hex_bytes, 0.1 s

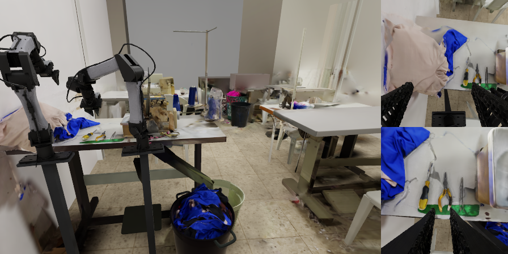R -540 308 1075, -11 87 48, 98 2 19, 27. L -772 137 1083, -10 86 50, 98 -1 21, 94. Camera 466, 0 34 94, 100 0 0

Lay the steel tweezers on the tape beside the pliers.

7F881180C800800800B46800800800800800800000
